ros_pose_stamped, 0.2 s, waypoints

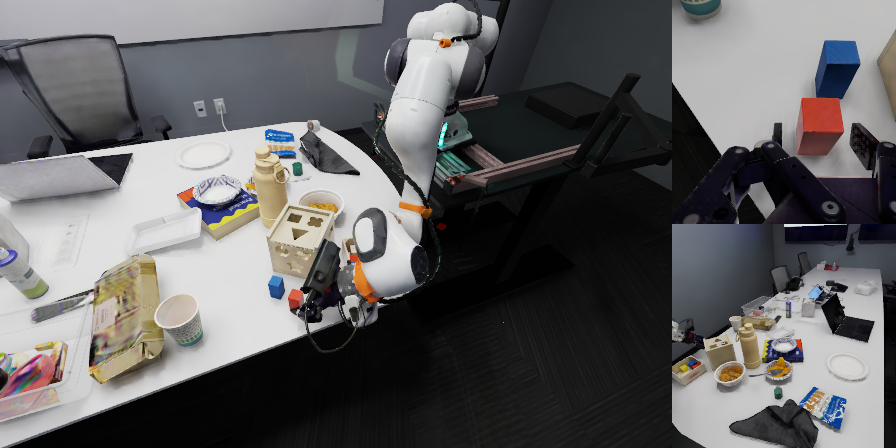R 622 424 36, 59 -46 -66, -61 -79 0, 61. Camera 710 888 732, -27 -68 -68, -93 36 0
pose: {position: {x: 0.6224, y: 0.4237, z: 0.0358}, orientation: {x: 0.862, y: -0.295, z: 0.389, w: 0.133}}
gripper: {position: 0.0607}

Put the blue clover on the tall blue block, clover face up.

pose: {position: {x: 0.6223, y: 0.4230, z: 0.0407}, orientation: {x: 0.860, y: -0.300, z: 0.389, w: 0.135}}
gripper: {position: 0.0599}
